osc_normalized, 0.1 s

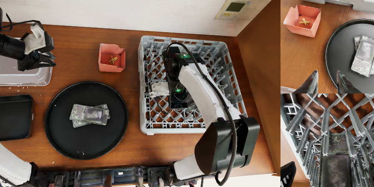R 299 -263 143, -3 -31 -95, 100 0 -3, 92. L 384 205 240, 19 -64 -75, -97 -25 -3, 25. Camera 48 -12 760, 39 -15 -91, -3 -99 15

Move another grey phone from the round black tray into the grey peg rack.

[-0.010, 0.095, 0.013, 0.067, -0.012, -0.002, -0.98, 0.000, 0.000, 0.000, 0.000, 0.000, 0.000, 0.45]
